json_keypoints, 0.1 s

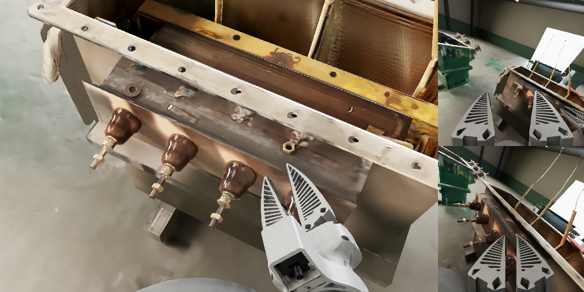R 511 -100 849, 88 22 -43, 42 -78 46, 27. L 353 263 976, 93 0 -37, 13 -94 32, 119. Camera 246 -39 1433, 47 5 -88, 10 -100 0
{"right": {"points": [406.0, -127.3, 900.2, 501.0, -82.0, 838.0, 520.9, -118.8, 859.5]}, "left": {"points": [241.8, 262.0, 1020.5, 362.3, 197.2, 997.8, 343.8, 327.8, 953.3]}}

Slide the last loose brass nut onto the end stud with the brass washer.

{"right": {"points": [420.4, -126.9, 907.1, 515.6, -85.0, 842.8, 532.6, -126.2, 858.4]}}
